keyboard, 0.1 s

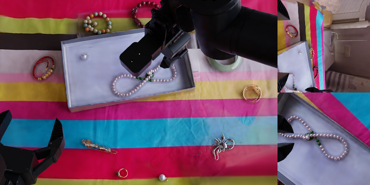R 46 802 374, -6 100 5, -72 -7 69, 19. L -210 713 215, 17 29 94, 98 -2 -18, 94. Camera 851, -1 94 34, 100 1 0

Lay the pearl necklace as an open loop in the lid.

R> f2
